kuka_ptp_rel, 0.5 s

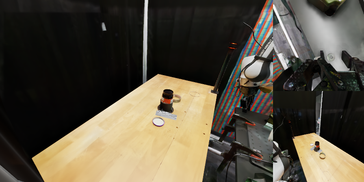R joints -39 14 -11 -161 -12 161 -19, 165 -238 1, -27 10 -96, 34 94 0, 46. Camera 350 662 470, 56 -66 -49, -77 -64 0

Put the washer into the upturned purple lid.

PTP_REL {A1 -0.05, A2 -0.05, A3 -0.02, A4 -0.03, A5 -0.05, A6 0.05, A7 -0.02}
GRIP(45.3)
